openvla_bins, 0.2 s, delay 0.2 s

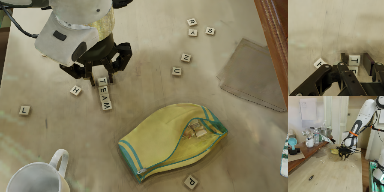R -90 -37 646, 1 47 88, 98 -19 9, 35. Camera 564, -2 -47 -88

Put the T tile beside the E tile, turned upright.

128 115 104 129 128 128 188
